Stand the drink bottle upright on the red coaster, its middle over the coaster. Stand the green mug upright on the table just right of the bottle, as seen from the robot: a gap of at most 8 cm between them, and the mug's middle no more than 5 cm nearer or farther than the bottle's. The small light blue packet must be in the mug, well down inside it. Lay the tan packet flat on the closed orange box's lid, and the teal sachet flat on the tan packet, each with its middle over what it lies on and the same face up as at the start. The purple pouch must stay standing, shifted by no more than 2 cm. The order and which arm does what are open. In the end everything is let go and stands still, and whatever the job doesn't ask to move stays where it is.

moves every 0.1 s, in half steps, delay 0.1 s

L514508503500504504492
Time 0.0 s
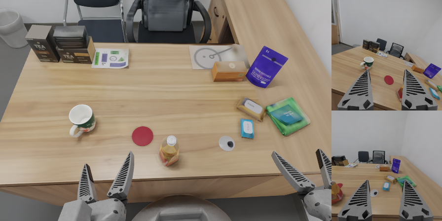C559 R601634299496536593600496506119e588585137 L470635292493535593593468519119e495586132

L528514504498506506491
L548526507495510510495e436506494
L560532507495512514500e420512498
L566532508495516514500
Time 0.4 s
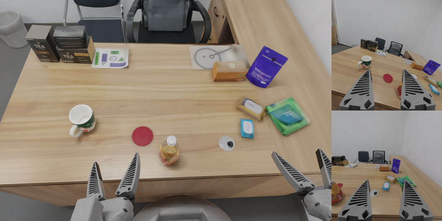C559 R601634299496536593600496506119e588585137 L476639293495537593595473516110e489587131

L564530509495516514500
L564534509495514514500
L564534509495514514500
L564534509495514514500e467536522
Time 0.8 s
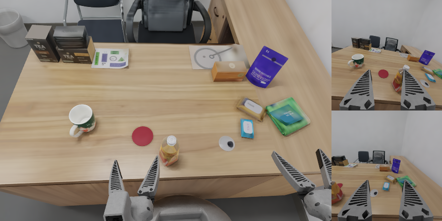C559 R601634299496536593600496506119e588585137 L489645295501540592598483507110e481592133

L564534509495514514500
L560532509495514514500
L536520508497510510500
L530516508500508508500
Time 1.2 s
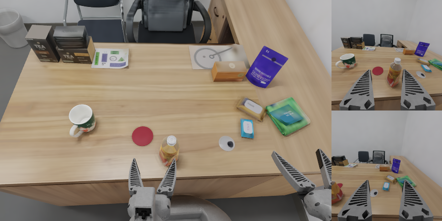C559 R601634299496536593600496506119e588585137 L502652297506544590600492497110e476599138

L532516506498506508500
L530516504498506506500
L522512503498506506500
L518512503498504506500
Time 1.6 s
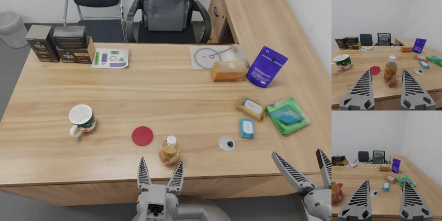C559 R601634299496536593600496506119e588585137 L507655297508545589600496494110e475602141

L514510505
L512508503500502502500
L510506501500504502500
L510506501
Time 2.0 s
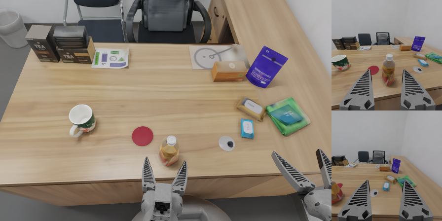C559 R601634299496536593600496506119e588585137 L509656298508546589600498492110e475604143

L510506503500502504500
L510506503
L508506502498502502500
L504504500
